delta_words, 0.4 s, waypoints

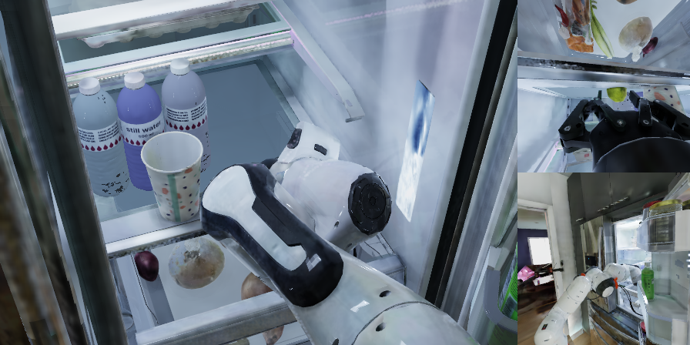R -42 734 788, -48 52 70, -83 -2 -55, 66. Camera 950, -1 68 74, 100 1 0

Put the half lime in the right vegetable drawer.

R left 2 down 2 away 1 tipaway 0 close 1
